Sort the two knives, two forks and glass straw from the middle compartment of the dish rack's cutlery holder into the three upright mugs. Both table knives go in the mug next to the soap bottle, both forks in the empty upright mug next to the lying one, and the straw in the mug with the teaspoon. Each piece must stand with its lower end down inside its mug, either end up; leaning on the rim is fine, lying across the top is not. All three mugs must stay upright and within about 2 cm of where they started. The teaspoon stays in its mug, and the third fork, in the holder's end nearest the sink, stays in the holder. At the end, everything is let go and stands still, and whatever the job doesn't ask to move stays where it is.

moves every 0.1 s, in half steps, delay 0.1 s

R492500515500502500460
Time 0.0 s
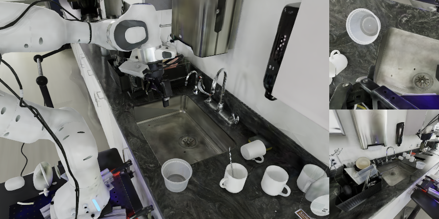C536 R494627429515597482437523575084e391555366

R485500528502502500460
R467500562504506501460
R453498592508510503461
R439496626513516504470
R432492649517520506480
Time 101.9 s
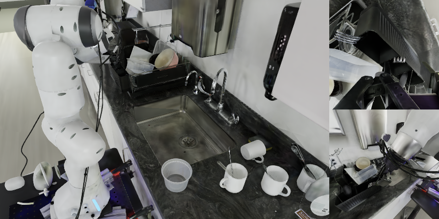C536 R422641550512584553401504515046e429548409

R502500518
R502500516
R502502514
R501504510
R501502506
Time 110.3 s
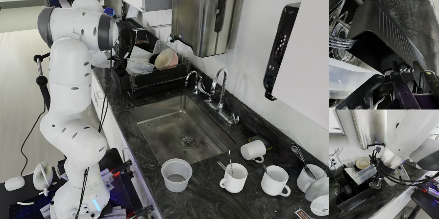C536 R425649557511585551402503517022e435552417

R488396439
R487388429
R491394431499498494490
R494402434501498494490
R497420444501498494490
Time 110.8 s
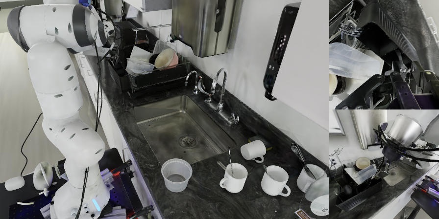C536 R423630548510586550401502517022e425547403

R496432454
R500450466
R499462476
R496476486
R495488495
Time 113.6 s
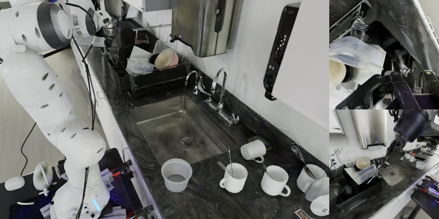C536 R423616539511586549402502520022e413546388

R569434354494538501490
R593456337492544501490
R608478328492548501490
R618500330494548501490
R623512336494550503490
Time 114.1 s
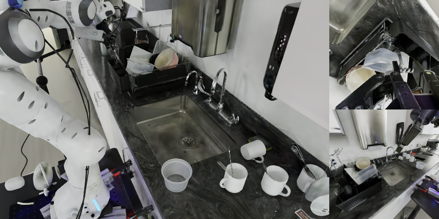C536 R439606516520589541409501541022e404549372

R630522343494550503490
R634526348494552503490
R637530354494552501490
R640532358494552501490
R642532362492552499490
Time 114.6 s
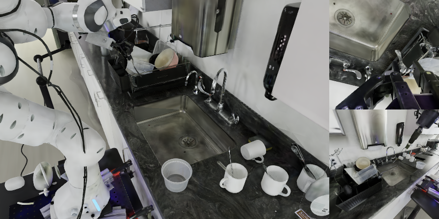C536 R462609492526591532423499564022e396554362

R646534363492552497490
R651534367489552495490
R651534370489552495490
R652534372487552496490
R652534376488552497490
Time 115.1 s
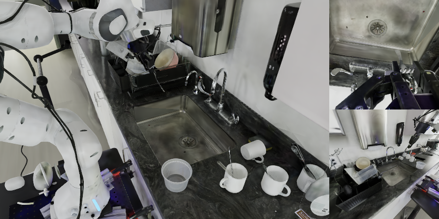C536 R489614470532592521444501583022e392555365

R655534382488552497490
R657536388488552497490
R662536393490552497490
R665532399490552497490
R667528403490552497490
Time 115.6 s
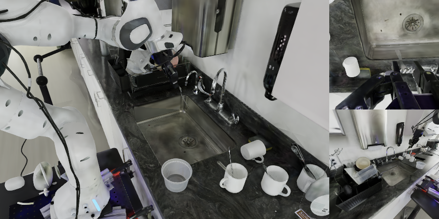C536 R512619451535593508467504594022e395552374

R668526405488552497490
R670526406488550499490
R670526408488550499490
R672526406490550499490
R674524406490550499490
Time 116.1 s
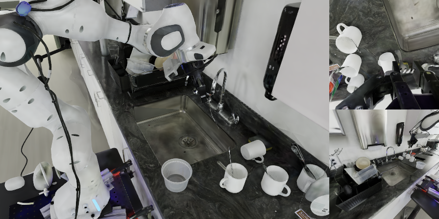C536 R542624432534594491499510600022e414546386

R670524405490548497490
R665522403490546499490
R650522407490542499490
R636518411490540499490
R617514417490534501490
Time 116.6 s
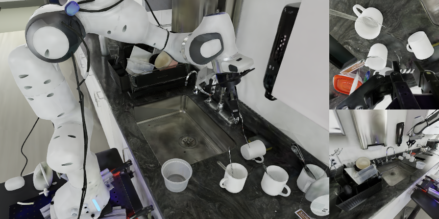C536 R569629414530593480524513596022e437545390

R600510425490530501490
R580508434492524501490
R567506441492520499490
R549502454492514499490
R536500461492512499490
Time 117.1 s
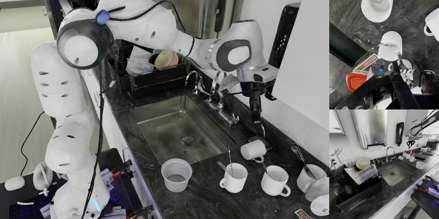C536 R583632404526593476535514593022e451548390

R523498473492510499490
R514496480492508499490
R508496483494506499490
R506496483494506499490
R504496483494506499490
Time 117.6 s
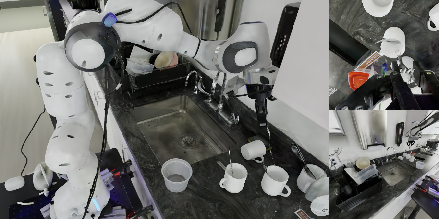C536 R586632403526593475536514592022e454549390

R504496483494506499490
R502496486494506499490
R503498492
hold
hold
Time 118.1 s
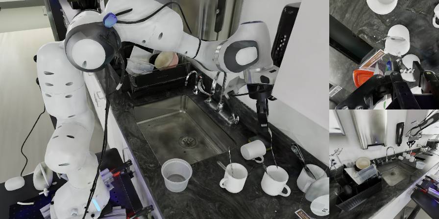C536 R586631400526593472539517591022e454549390

hold
hold
hold
hold
hold
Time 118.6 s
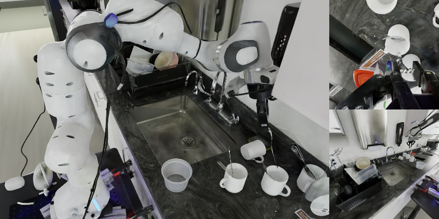C536 R586631401526592472539517591022e455549390

hold
R508512497
R518524496502498500490
R525544491504498501490
R531560488506496501490
R535568488506496501490
R535572488508494501490
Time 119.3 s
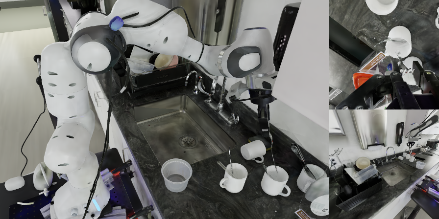C536 R588637399524593472539517590022e458550390

R535570488508494501490
R535568488508494499490
R529562488508494499490
R523556489508494499490
R517542492506494499490
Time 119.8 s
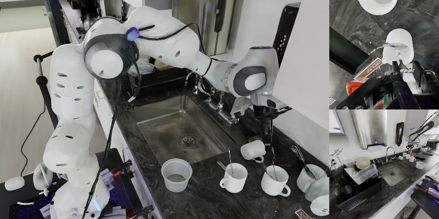C536 R592651396522594475539515591022e465554388

R513532494506494499490
R510518499506494499490
R508508501504494498490
R506502503504494498490
R506500503504496498490
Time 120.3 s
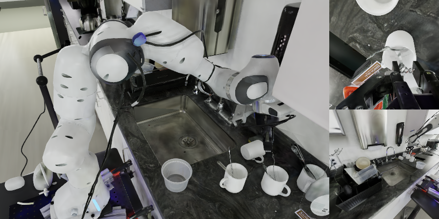C536 R593655395522595476538514591022e468555388

R504500503504496498490
R504500503504496498490
R502502504504496498490
R500504504
R497504504
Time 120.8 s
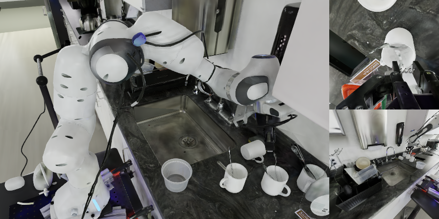C536 R595655395524594477537513592022e468555388

R495504505
R493502505
R494502503
R496500500
R496498499
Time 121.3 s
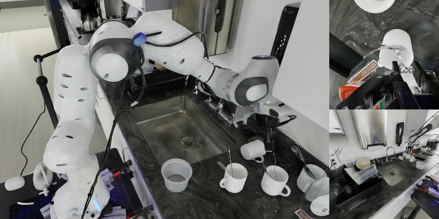C536 R594656396523595478536512592022e468555388

R498496498
R498496498
R498496498
R498496498
R498496498
R498496498
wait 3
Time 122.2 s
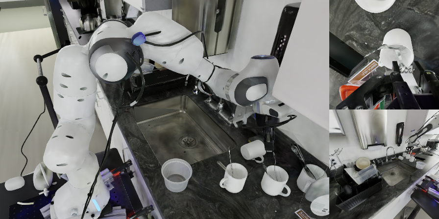C536 R594655395524595478536512592022e468555388

hold
hold
R500502500500500502527
R500500500500500500527
R500500500500500500527
R500500500500500500519
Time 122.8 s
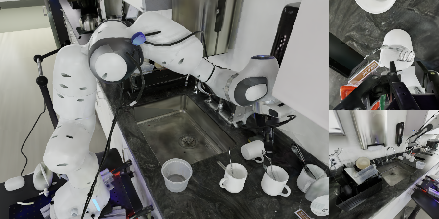C536 R594655395524595478536512592039e468555388

R500500500500500500510
hold
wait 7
R496486502
R491472507
R474448517
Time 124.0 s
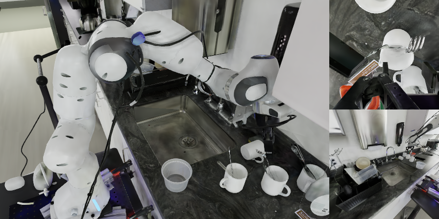C536 R594654395524595478537512592050e466554388

R457432525
R438430534
R426436537
R428450533
R433462528
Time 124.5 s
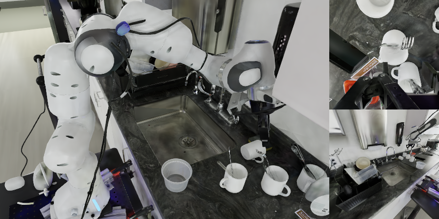C536 R587642400525594479536511592050e458550389

R446474521
R458482515
R471492510
R483498506
R489500505
